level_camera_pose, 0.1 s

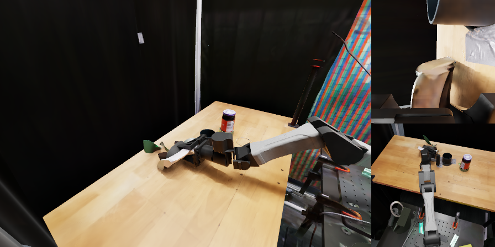R -23 416 490, -75 20 63, 17 98 -11, 51. Camera 474, 0 49 87, 100 1 0
R494604372425520563517598489051

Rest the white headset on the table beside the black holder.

R494601372424517562514599490011
